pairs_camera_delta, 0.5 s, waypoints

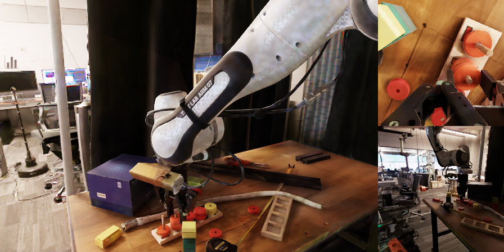R -35 251 689, 3 97 25, -82 -12 56, 35. Camera 461, -3 -97 -25

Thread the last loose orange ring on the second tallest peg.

position x=-4 y=-1 z=+0 rotation rx=-0.3 ry=-0.2 rz=+0.1 grip=-35
